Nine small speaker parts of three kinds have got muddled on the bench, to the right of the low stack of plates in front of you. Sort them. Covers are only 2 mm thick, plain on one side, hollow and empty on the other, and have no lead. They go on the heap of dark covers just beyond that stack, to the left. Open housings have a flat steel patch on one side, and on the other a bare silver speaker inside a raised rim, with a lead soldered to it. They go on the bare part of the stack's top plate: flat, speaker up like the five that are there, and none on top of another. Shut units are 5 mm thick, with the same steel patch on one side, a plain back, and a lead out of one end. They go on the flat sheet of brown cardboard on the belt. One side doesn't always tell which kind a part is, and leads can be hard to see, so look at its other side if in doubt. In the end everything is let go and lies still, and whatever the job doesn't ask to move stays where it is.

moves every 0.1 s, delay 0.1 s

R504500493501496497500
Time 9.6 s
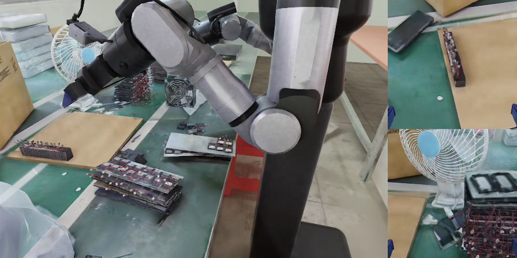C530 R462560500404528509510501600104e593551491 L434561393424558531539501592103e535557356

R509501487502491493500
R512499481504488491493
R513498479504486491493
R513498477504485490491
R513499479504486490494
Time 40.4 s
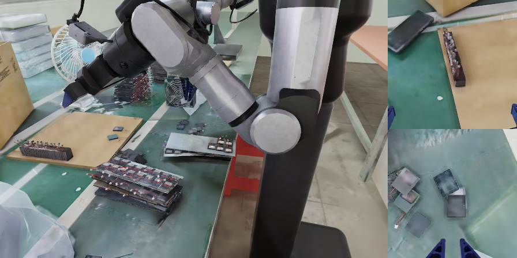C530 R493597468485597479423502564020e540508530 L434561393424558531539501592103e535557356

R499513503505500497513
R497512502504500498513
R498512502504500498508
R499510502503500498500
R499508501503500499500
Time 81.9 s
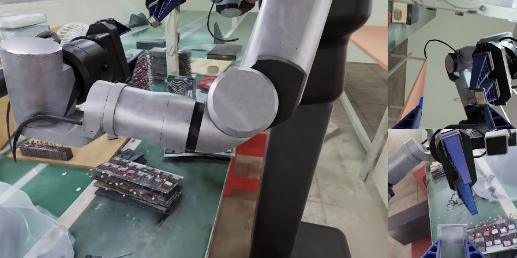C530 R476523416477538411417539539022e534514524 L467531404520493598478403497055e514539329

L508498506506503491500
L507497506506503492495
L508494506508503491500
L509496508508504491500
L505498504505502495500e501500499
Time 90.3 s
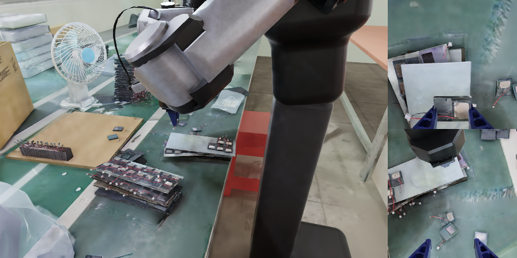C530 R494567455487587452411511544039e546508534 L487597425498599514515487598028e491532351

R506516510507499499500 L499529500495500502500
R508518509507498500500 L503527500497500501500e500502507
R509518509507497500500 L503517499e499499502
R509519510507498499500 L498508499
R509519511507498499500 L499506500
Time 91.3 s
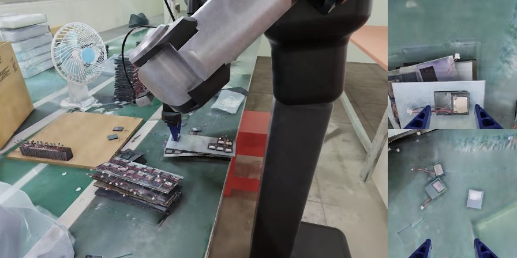C530 R500584466489596475409501541039e546512532 L486607425495599509514491599040e491532354

R508515507505498499500 L497474495
R507512505504498499500 L491468489500500502500
R505509504503499499500 L489470483e488478484
R504508504503500499500 L488470481500500502500e488474481
R501511496503497499500 L485474478500500503500
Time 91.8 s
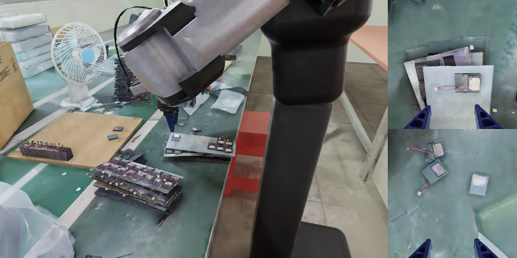C530 R502590470490598482408498539039e545514530 L483594418494599508514493599040e488526348

R500514486502495499500 L485479476500500504500
R498514482501494499500 L483482473499499504500
R499510489501496499500 L490488483e497481485
R498512486501495499500 L489489482499500502500e498480483
R497517480502492499500 L486487476499500503500
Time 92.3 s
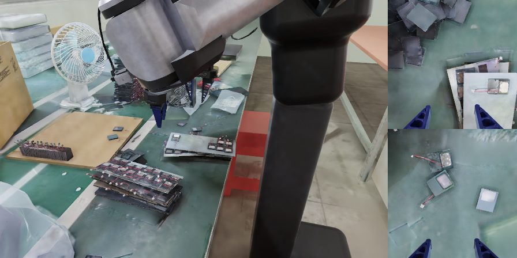C530 R501596463493598484405498531039e540520525 L476586407489599507513495599040e486516338

R497519475502491499500 L483484471499500503500
R498513485501494499500 L490489482
R498513485501494499500 L489490482500500502500
R496517480502493499500 L487488476500500503500
R497520474502491498500e487517473 L482485470499499504500
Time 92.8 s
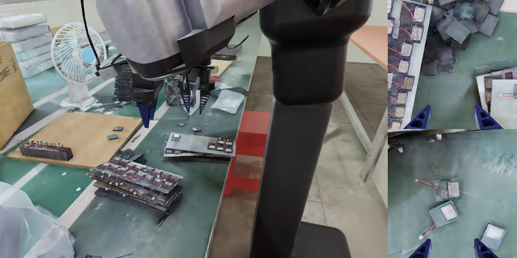C530 R499604452497599485402499518039e534525516 L469579394484599505513497599040e489508328

R498513485502494499500e493512482 L489490482
R500506495 L489490482500499502500
R501502501 L487488477500500502500
L484486474499499503500
L489490481
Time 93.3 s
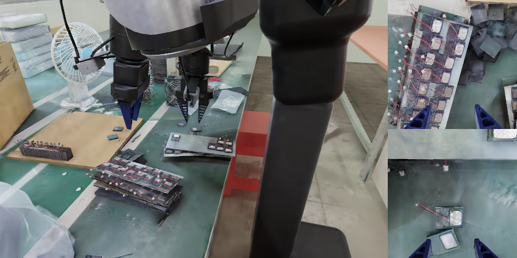C530 R498607448498599487401500513039e531529511 L462573382480598504512498599040e493499319

L491492485499500502500
L491493486
L492494489500500502500
L493495490
L496496492
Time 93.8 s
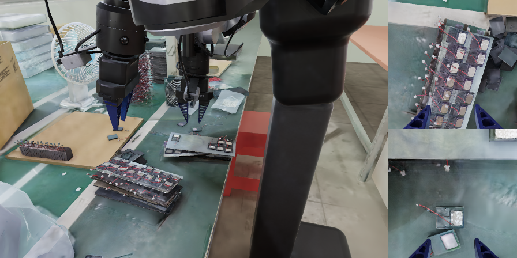C530 R499607448498599487401500512039e531529510 L458570376477597503512500599040e497494315

L496496494
L496497495500499501500
L496497495
L497497495
L497497495
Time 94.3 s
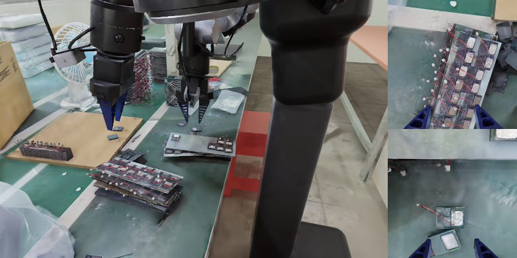C530 R499607448498599487401500512039e531529510 L456569373476597503512500599040e498492314

L498498497
hold
hold
hold
R501512498
R501523496499501499500
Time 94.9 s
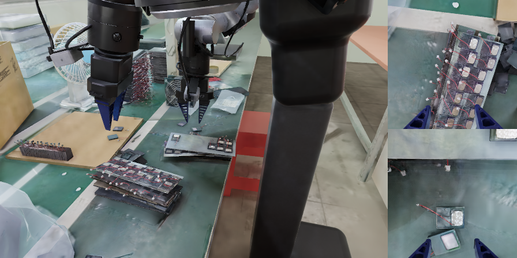C530 R498608448498599487401499512039e531529510 L456568372476597503511500599040e499491313

R502523497
R500516499
R500509499
R500505500
R499503500
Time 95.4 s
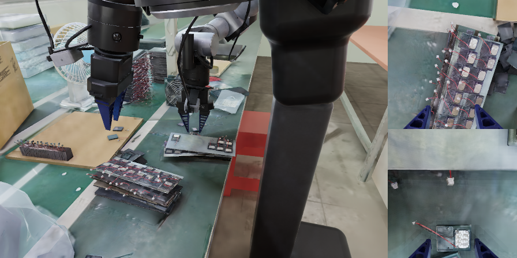C530 R499616447499599486401501513039e532532508 L456568372476597503511500599040e499491313

R499503499
R499502499
hold
R500501500500500500480
R500500500500500500480
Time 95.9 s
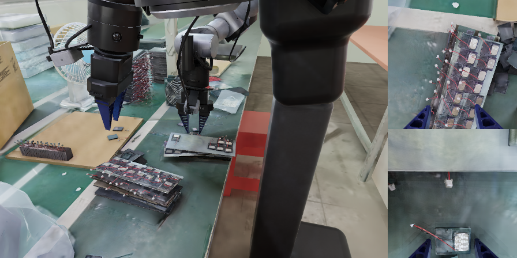C530 R499617447499599486401501513032e532532508 L456568372476597503511500599040e499491313

R500500500500500500488
R500500500500500500492
R500500500500500500492
R500500500500500500492
R500492502
R500483504
R499467508
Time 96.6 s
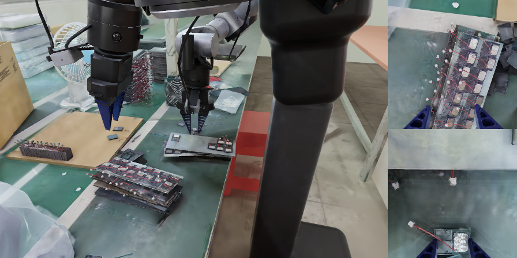C530 R500614447500599486401501513028e532531509 L456568372476597503511500599040e499491313

R499456511
R498453512
R499455512
R499473507
R498490502
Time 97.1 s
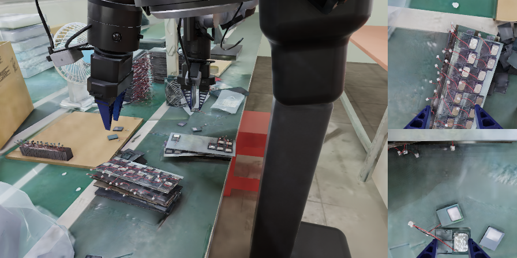C530 R500595453499599486401501513028e530524514 L456568372476597503511500599040e499491313

hold
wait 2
R497500486501500501490
R494500471503500501490
R496501471
R495502474502500501490
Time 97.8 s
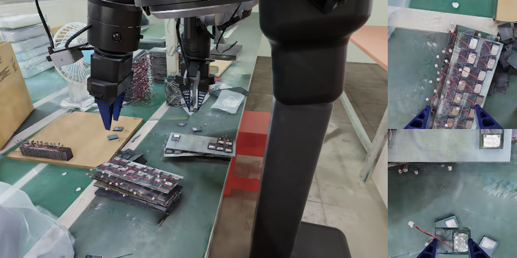C530 R499594444498599488401500513028e525524508 L456568372476597503511500599040e499491313

R494504470503501501490e477496470
R494504463503500501490e474493463
R495503478503500501490
R496506478503500501490
R494510473503500501490
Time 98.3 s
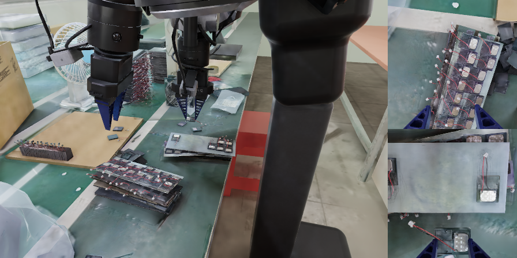C530 R496596430496600493401497515028e517524493 L456568372476597503511500599040e499491313

R495511465503500500490e485495461
R495508480e488490476
R496515487
R496526488502500501490
R500524490
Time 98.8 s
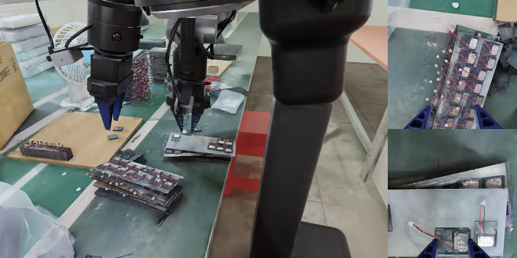C530 R494603418496600495401496514028e513523481 L456568372476597503511500599040e499491313

R501517498
R500510502
R500507500e498497500
R500504500500500500514e497495500
R499502501500500500513
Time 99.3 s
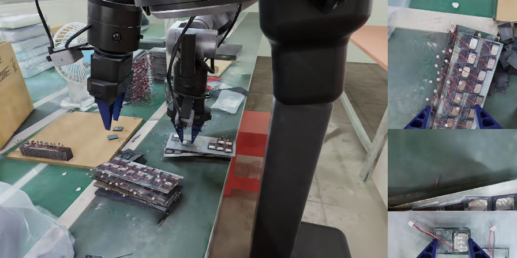C530 R494608417496600496401496514030e513525478 L456568372476597503511500599040e499491313

R500500501500500500510
R500499501
R501490502
R502481503
R501472502
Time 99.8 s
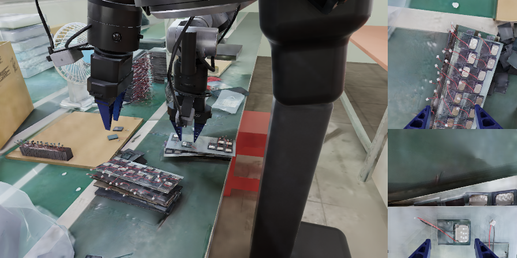C530 R495604418496600496401496515040e512523479 L456568372476597503511500599040e499491313

R502468502
R501480501
R500494500e496491501
Re497494500
hold
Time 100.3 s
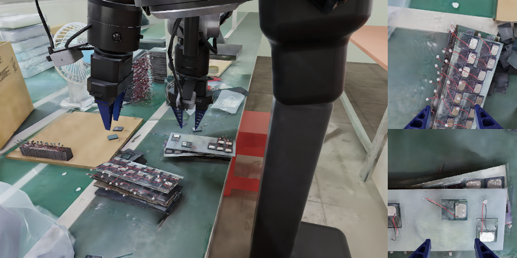C530 R495596419496600496401496515040e510519482 L456568372476597503511500599040e499491313

hold
hold
R501500506500506500500
R503500512499512500500
R503500517499516501496
R504500518498518501500
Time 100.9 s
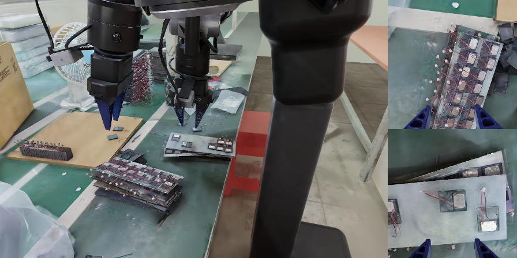C530 R496597423494600496405496529039e511519486 L456568372476597503511500599040e499491313

R505500518498519500495e505498521
R505500519498519500500e505497520
R504501519498518501500
R505503518498518501500
R505504517498518500500
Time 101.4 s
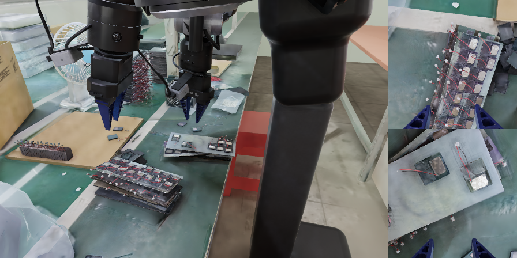C530 R498597433492600495420496560035e515520496 L456568372476597503511500599040e499491313

R505504518498519500500
R504506520499519500495
R504507519499519500495
R504509519498519501500
R504510519498519501500
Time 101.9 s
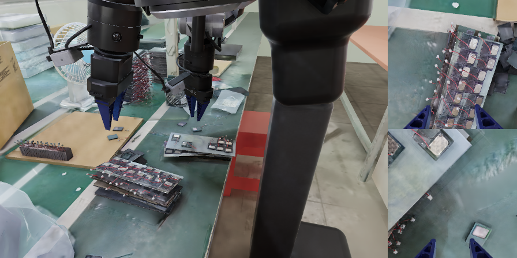C530 R500601444489599496446497584031e522523505 L456568372476597503511500599040e499491313

R505510517498517500500
R503508513498514500500
R503507511499512501500
R501504506499507501500
R501503504499505500500
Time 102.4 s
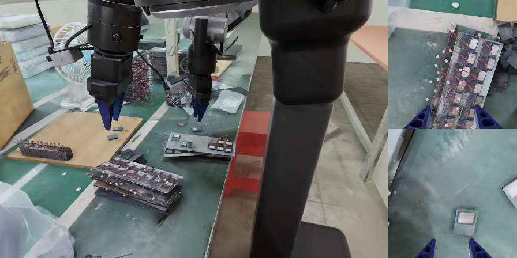C530 R502605451488599497467499594031e528526511 L456568372476597503511500599040e499491313

R500503505499506500500
R501503506499506500500
R501503506499506500500
R500503505499507501500
R500503506499507501500
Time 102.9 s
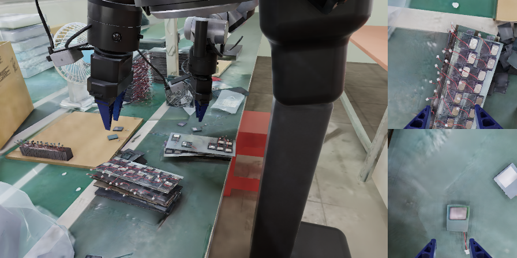C530 R503607454487599497477500597031e531526513 L456568372476597503511500599040e499491313

R500502503499504500500
hold
hold
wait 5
R499511500
R497523499
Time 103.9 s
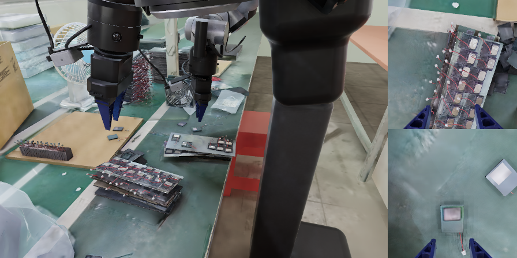C530 R502608454487599496481501598031e533527514 L456568372476597503511500599040e499491313

R499523501
R500517501
R499510501
R500507500
R500504500
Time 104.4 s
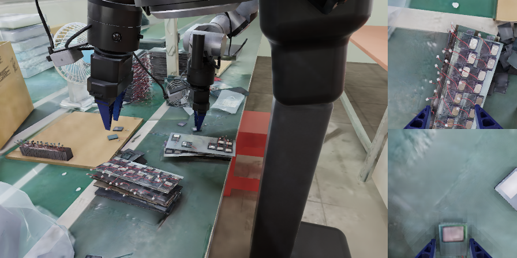C530 R501616454487599497481501598031e534530512 L456568372476597503511500599040e499491313

R501502500
R501501501501499500483
R501501501501499500482
R500501501501499500489
R500500501501499500492
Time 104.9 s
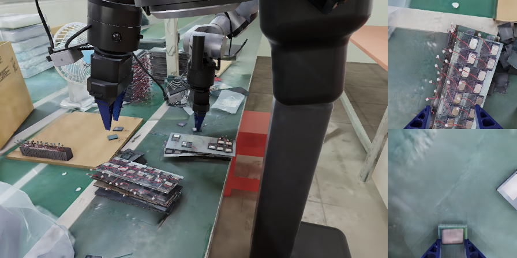C530 R501616454487599497481501598022e534530512 L456568372476597503511500599040e499491313

R500500501500499500492
R500500501500500500492
R502492501500500501490
R503484501500500502490
R506468500499500506490
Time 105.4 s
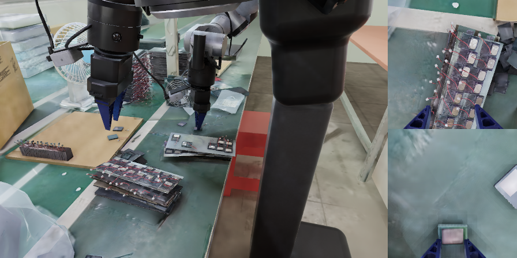C530 R503614455487599497480500598022e534529514 L456568372476597503511500599040e499491313

R508455500498500510490
R511452500497499511490
R512455499496498511490e514491517
R508474499498499507490e510497509
R503491498
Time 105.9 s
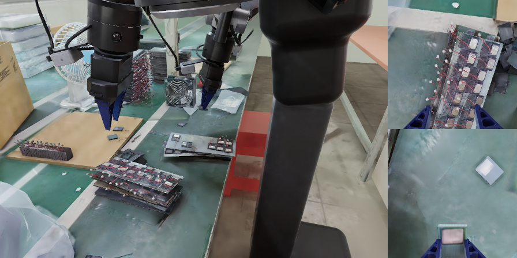C530 R507594456471595494481500598022e538525520 L456568372476597503511500599040e499491313

R500498498
R500499498
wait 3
R485500501
R470501502499499501490
R469501504
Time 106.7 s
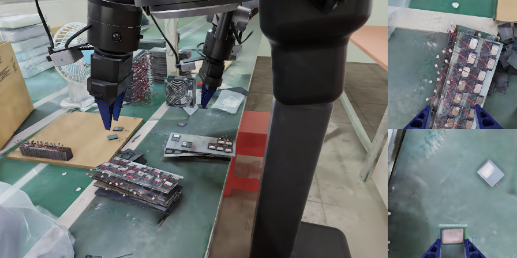C530 R502594455470595493479501598022e537524520 L456568372476597503511500599040e499491313

R471502505500501502490
R467502505
R461502506499501502490
R473501505
R474502505
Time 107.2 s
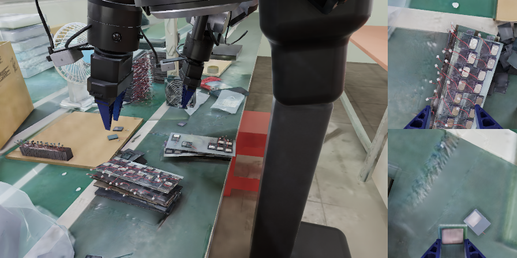C530 R487595457467594492480501598022e533521519 L456568372476597503511500599040e499491313

R468502503499500501490
R460501505
R474501505
R473501505500501502490e495504493
R468502504e493504490
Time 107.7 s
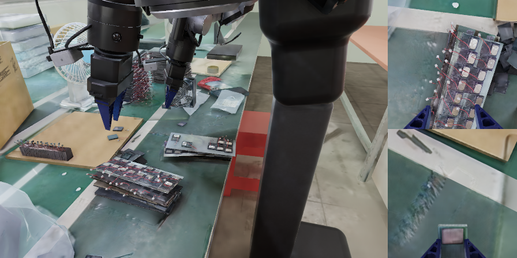C530 R472596459466594491478501598022e529520516 L456568372476597503511500599040e499491313

R462503505
R474501505499502501490
R474501505
R468504505499500501490
R461503506499501502490
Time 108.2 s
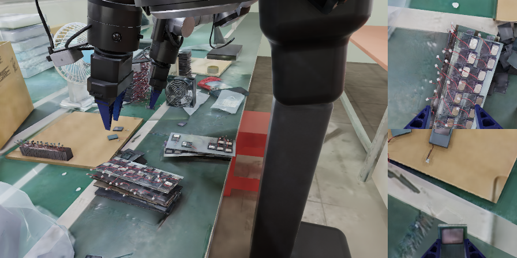C530 R457598460464593490478502598022e525521511 L456568372476597503511500599040e499491313

R474502506
R476506504
R470510504500500501490
R465512506499501502490
R478507506
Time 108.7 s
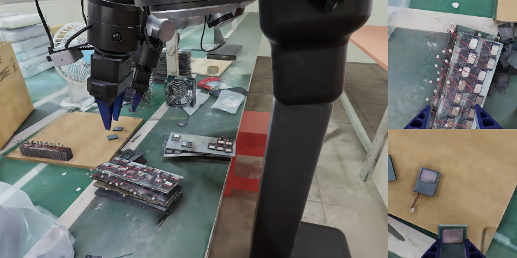C530 R442602461462592489478502598022e519521503 L456568372476597503511500599040e499491313

R485514505
R484524502
R491523502
R498516505
R500510503
